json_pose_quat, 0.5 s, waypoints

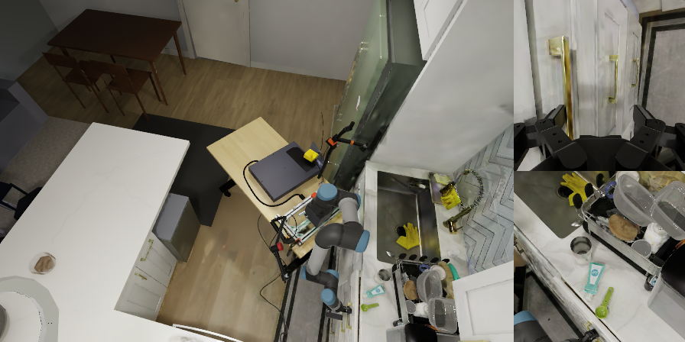R 555 -331 -164, 43 26 -87, -68 -55 -49, 85. Camera 380 -864 1732, -43 34 -84, 61 79 0
{"arm": {"position": [0.555, -0.331, -0.164], "rotation": [0.216, -0.868, 0.425, -0.140], "gripper": 0.085}}

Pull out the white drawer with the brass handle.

{"arm": {"position": [0.522, -0.356, -0.161], "rotation": [0.195, -0.872, 0.430, -0.132]}}
